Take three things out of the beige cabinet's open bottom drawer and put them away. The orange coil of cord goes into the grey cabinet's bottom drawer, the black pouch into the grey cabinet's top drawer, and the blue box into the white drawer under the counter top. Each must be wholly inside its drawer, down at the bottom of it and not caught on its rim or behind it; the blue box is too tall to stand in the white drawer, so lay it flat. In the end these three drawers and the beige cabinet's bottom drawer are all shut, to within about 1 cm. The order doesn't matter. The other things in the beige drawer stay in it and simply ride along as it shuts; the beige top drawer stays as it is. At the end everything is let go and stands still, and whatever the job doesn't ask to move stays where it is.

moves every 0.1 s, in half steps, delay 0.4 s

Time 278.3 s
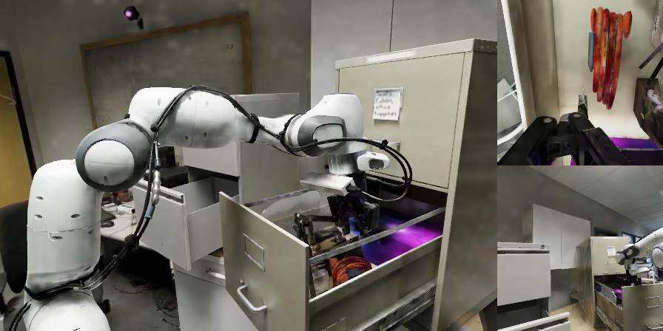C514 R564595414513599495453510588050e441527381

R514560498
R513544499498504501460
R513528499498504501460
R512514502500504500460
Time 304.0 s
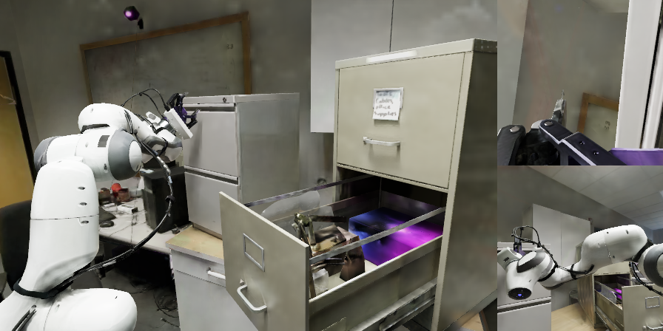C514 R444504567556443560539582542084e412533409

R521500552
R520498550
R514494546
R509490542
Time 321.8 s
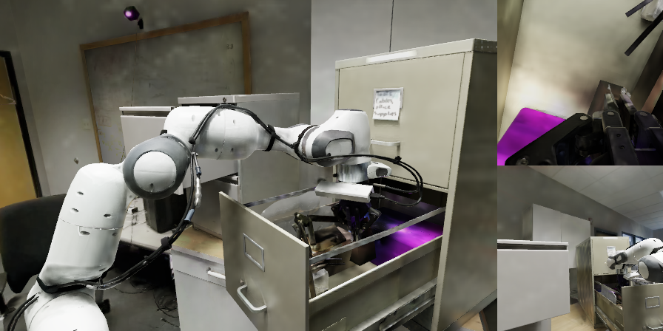C514 R572601433510599500427507568006e452536391

R461418476500500491495
R464452477
R469476479
R473486477
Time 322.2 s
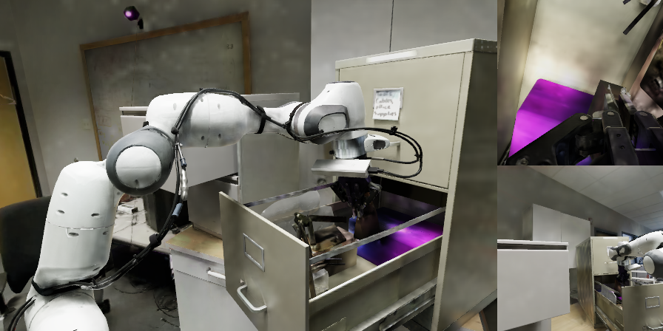C514 R572583432519598506428510568006e448532387

R475484478
R475480478
R477480482
R479484487
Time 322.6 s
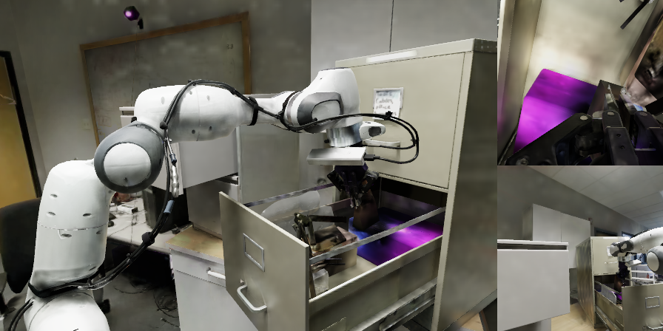C514 R570577432522597508427511568006e444529385

R483490492
R491498495
R497504497
R500506500
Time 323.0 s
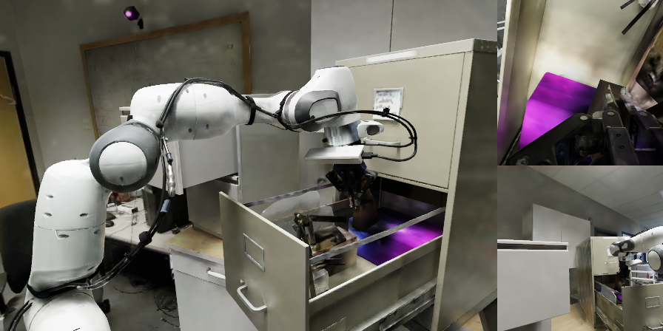C514 R569576430523597506428513568006e443528384

R503504501
R505502502
R505500502
R505498502
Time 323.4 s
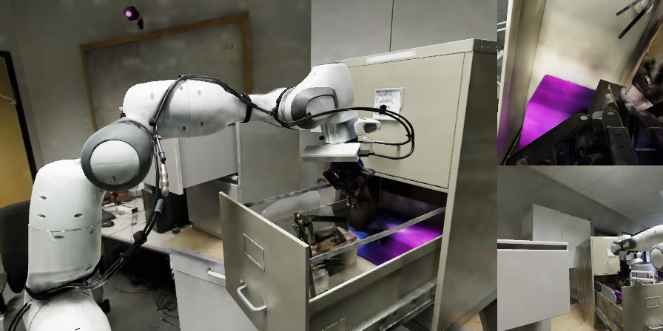C514 R567575429522597506428512568005e441527382

R505498502
R505498502
R505498502
R505498502
R489474509501492497495
R471450515503482497495
R441412526506466493495
R415382530509452492495
R394366537510444489495
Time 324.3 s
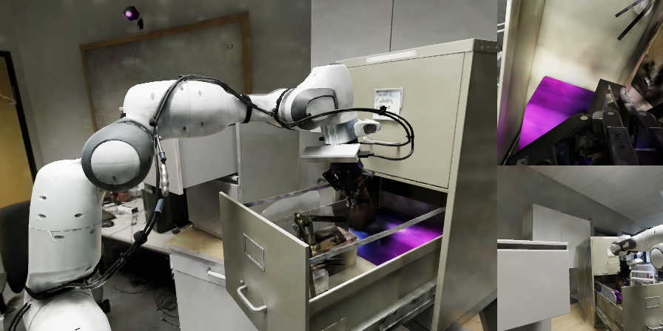C514 R566575429522597506428512568005e441527382

R383364542513440490495
R377378553517438488495
R376392565519438488495
R373412584521440489495
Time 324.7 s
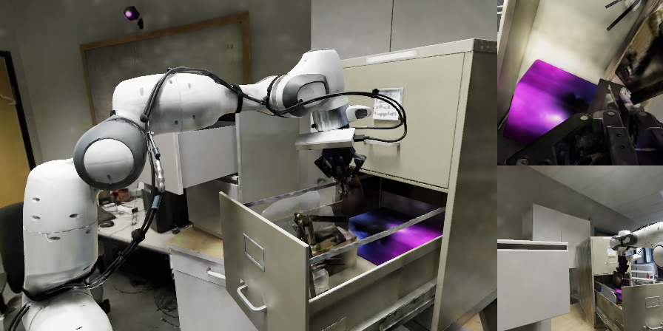C514 R561564434524597511420513558005e437526380

R367426595524440490496
R365438600524440490496
R364442603526440489496
R366442604528442488496
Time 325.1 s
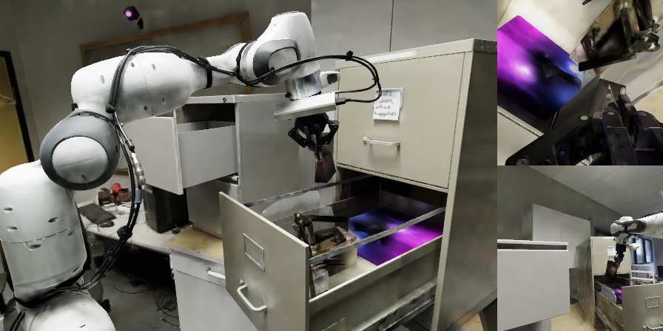C514 R547546440526594521409516538005e430522374

R372438606529442487496
R374438607531444486496
R376436606531444486496
R376436606531444486496
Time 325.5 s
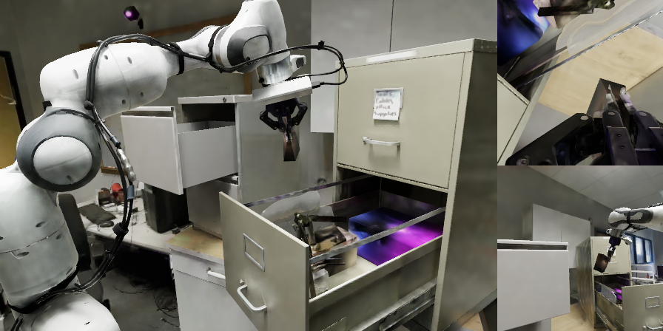C514 R529534454522591536403519514005e423521369

R376434606531444486496
R376432606530446485496
R379428607530446485496
R378430610529446485496
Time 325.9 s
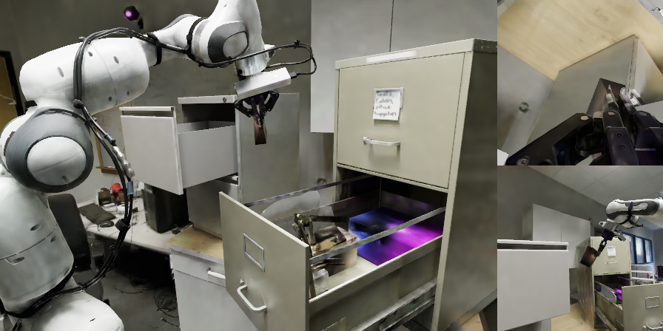C514 R508523472514584552404524487005e419520366

R379434612528446484496
R382450619524446481496
R382468625519448479496
R382492630514450477496
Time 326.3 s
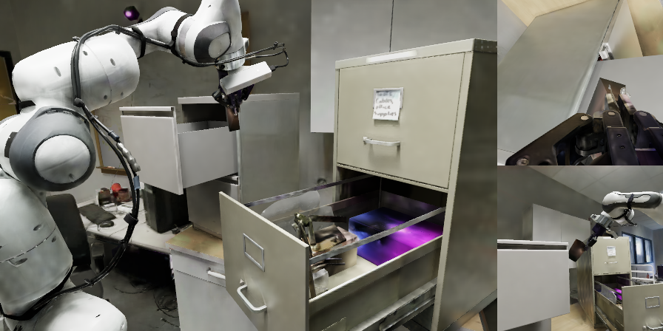C514 R489514487503577564412532465005e418520366

R383510632509452474496
R386530630504454474496
R390542624501458471496
R406560609491462469496
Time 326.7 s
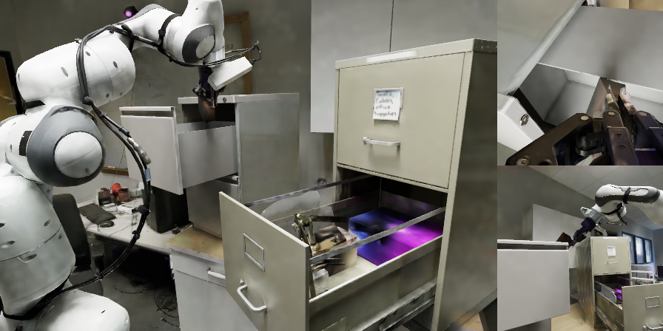C514 R469509502492573568427542447005e418520370

R416572593485464470496
R434584568475466472496
R448592547467468475496
R463596529461472476496
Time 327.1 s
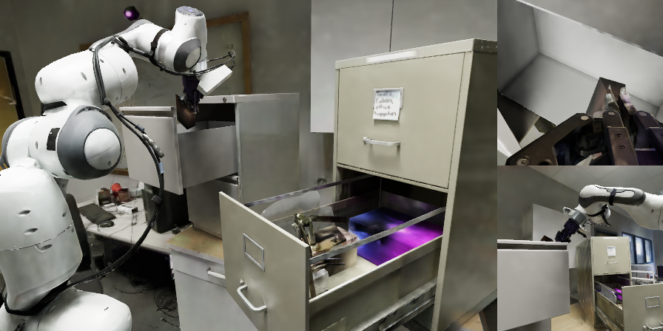C514 R450515518484576564446547431005e418521379

R469596520459474476496
R478590514461478480496
R484584509463480481496
R499570503469484483496
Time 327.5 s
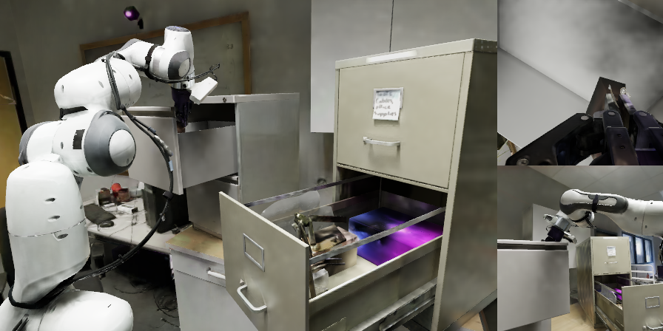C514 R438530527486587548464541416005e418524391

R507560497473486483496
R512552493478488485496
R512550488478488485496
R508532492487490490496
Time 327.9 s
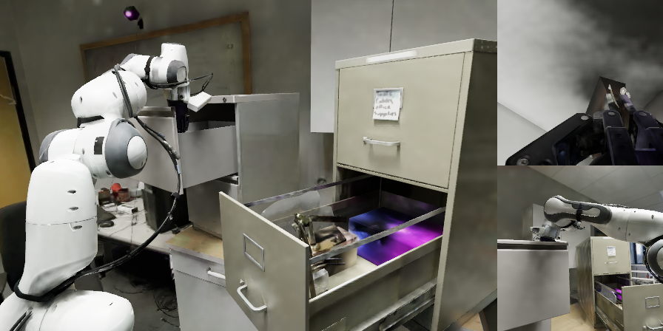C514 R435546527492596526475523406005e419529403

R502514499493492494496
R499500503499492498496
R496496502500492500496
R497496503502492499496
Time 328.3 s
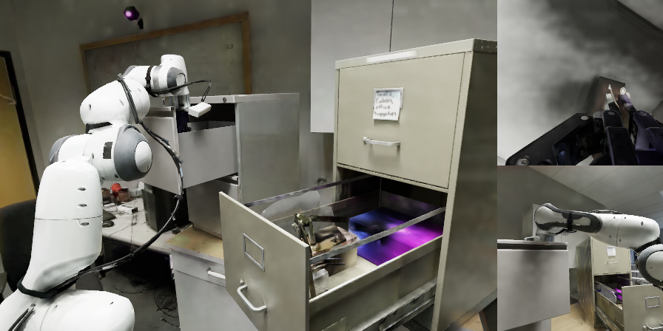C514 R437556525500599512478511403005e419533409

R497496503502492499496
R497498503502494499496
R497498503
R497498503
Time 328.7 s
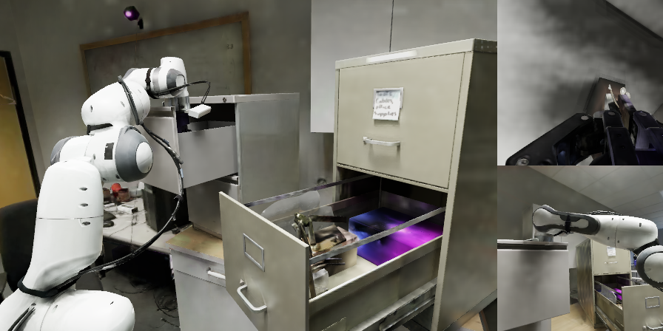C514 R437557524501600510479510403005e418534410

hold
hold
hold
hold
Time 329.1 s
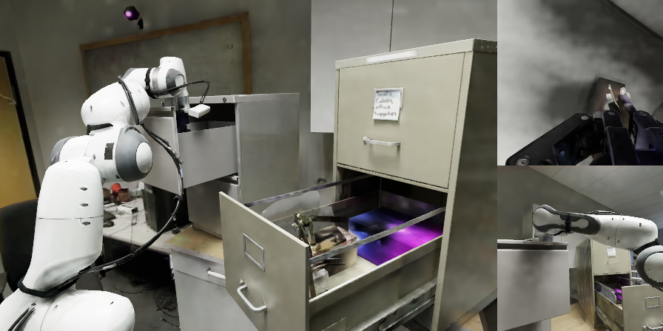C514 R437557525501600510482510402005e418534410

R503500503501500502540
R503500503501500502540
R502500504501500502538
R499502503501500502530
R496504502501500502522
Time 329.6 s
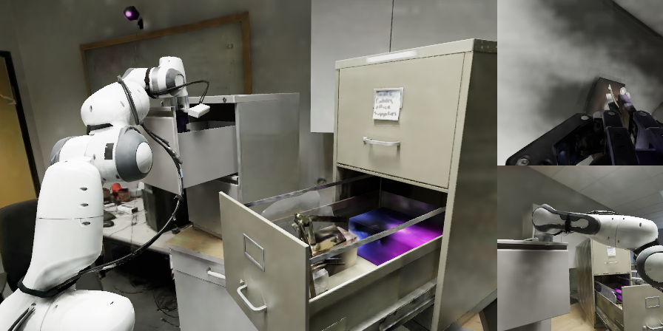C514 R436557525501600510482510402006e418534410

R496506502501500502514
R498506501501500502506
R498506501
R497504499
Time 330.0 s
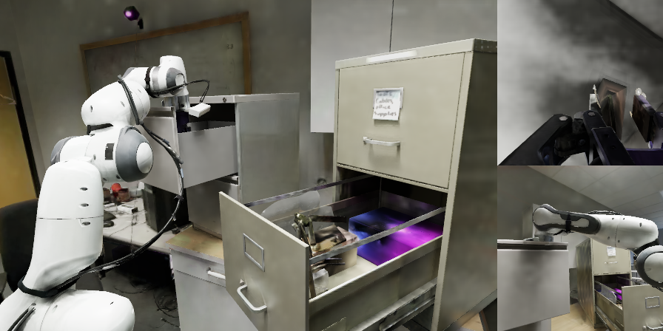C514 R437556525501599510482510402035e419534410

R497504499
R497502497
R497500497
R497498497
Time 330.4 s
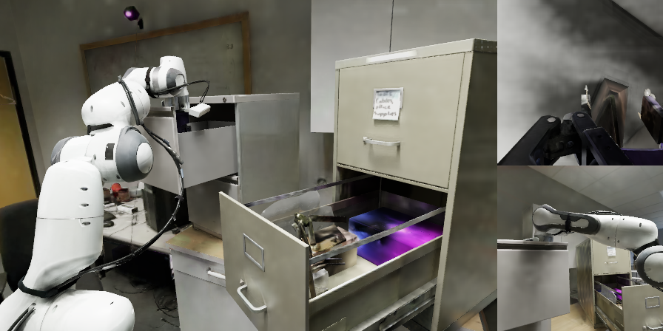C514 R437557525501599511482511402046e419534410

R498498496
R495474504507500506500
R490452511513502510500
R490426517522504515500
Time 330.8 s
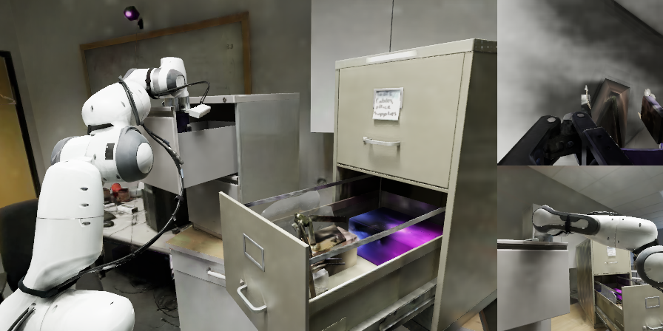C514 R437557525501599511482511402046e419534410

R490410522527506517500
R502394519537510519500
R511382515541516519500
R522376506546520521500
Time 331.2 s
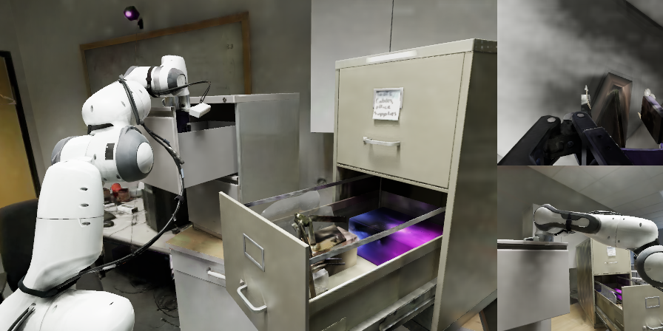C514 R436555526497599514482514403046e419533409

R528374494549524522500
R527392486544522520500
R522412481537520519500
R510454483521514513500
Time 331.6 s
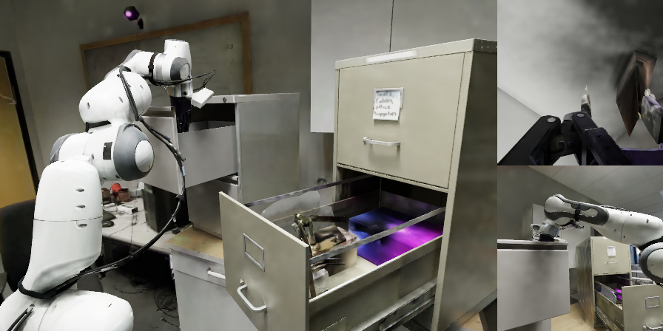C514 R436541530490595531478528407046e421532407

R501486487508510509500
R497506493501506506500
R497512499
R498510501
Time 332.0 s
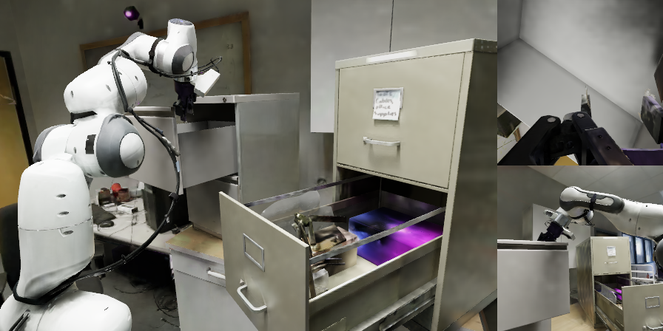C514 R442520531485581557465549421046e421526394

R500506500
hold
hold
hold
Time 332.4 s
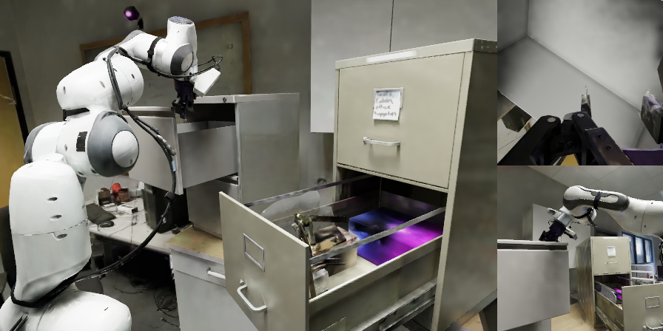C514 R442519530484579559462551423046e420524391

hold
hold
hold
hold
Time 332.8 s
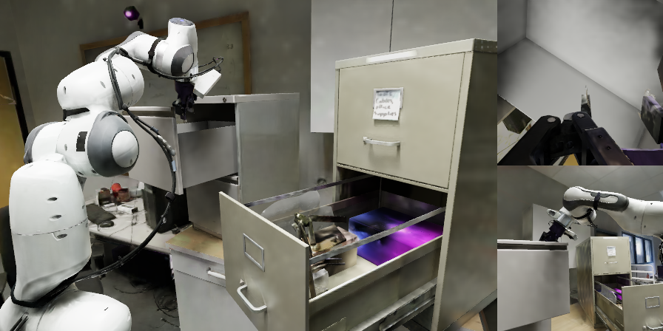C514 R442519530484579559460550423046e420524390

hold
hold
R521488489497512499495
R542476477494524501495
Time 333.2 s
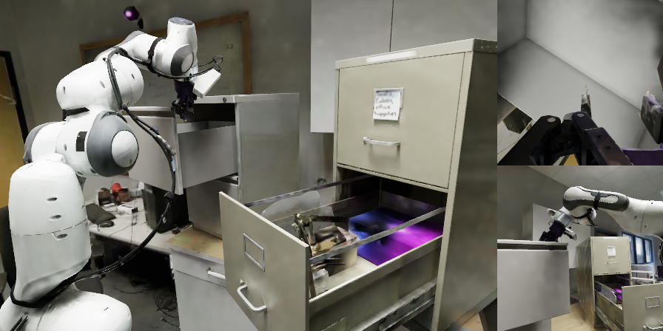C514 R442519530484579559460550423046e420524390

R578456459488542498489
R602442445482556499493
R613434433479564496488
R615432433479570496493
R593446429480574489486
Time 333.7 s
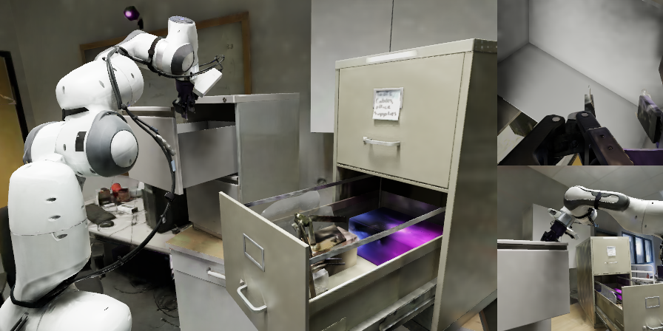C514 R444518528487579560454548425039e420524390

R572458425484576483491
R525476413487576475488
R485486395488572472494
R446500375489566470491
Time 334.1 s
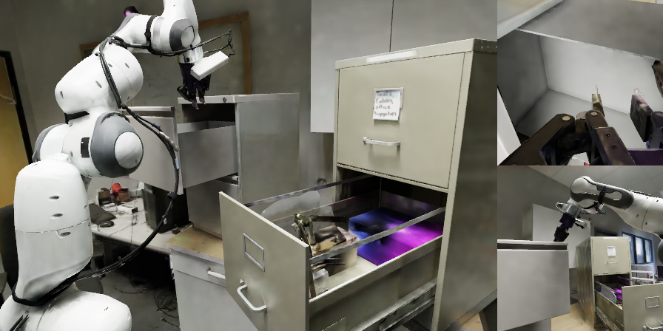C514 R458508516504585553433542438027e421525392

R425514358490562467500
R412530353493560464493
R408542355497558462500
R404564374507556462494
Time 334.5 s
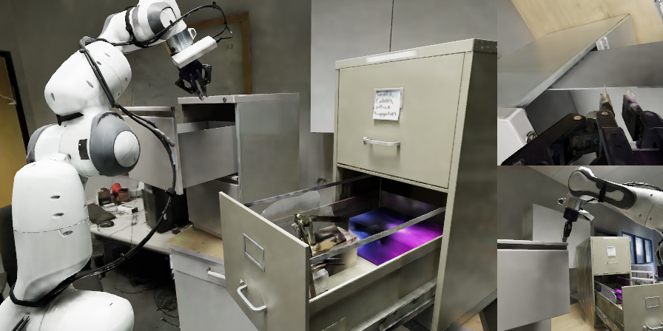C514 R464504507528586543420546461014e419525393

R405582393516554462500
R412604427529546466500
R418620453541538469500
R432628490552526473500
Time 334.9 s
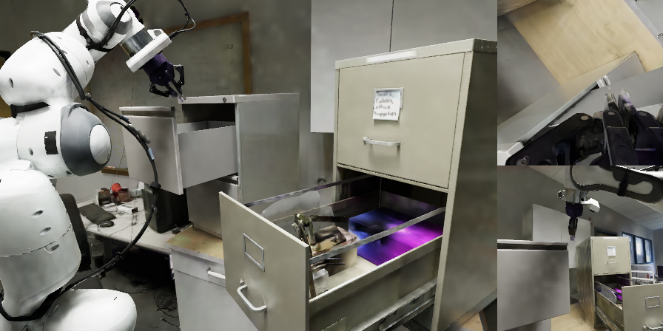C514 R448506487554580527420558487005e411520373

R442630517558516477500
R449630533561508480498
R451626543564502481498e476518430
R449622548564500481498e471516447
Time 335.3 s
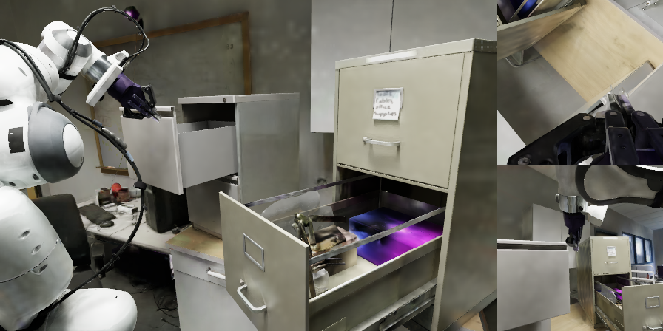C514 R431521478568569523427567513002e408521356

R447620549565500483498
R482576549546500485498
R516534552528500488498
R539494550516500491498
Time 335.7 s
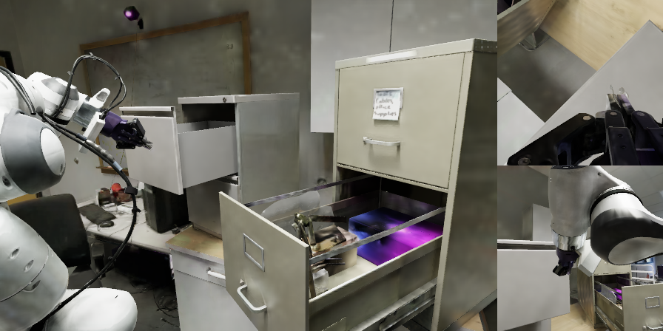C514 R420543485573556538432564536002e406522346

R543476553509500492498
R536476552506498493498
R529478551504498494498
R525478552504498494498
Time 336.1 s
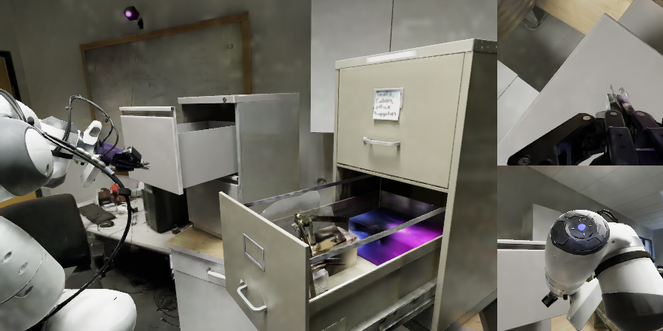C514 R416558490576544548435558549002e404523344

R525478552504498494498
R527478556502498495498
R527478558502498495498
R532476564501498493498
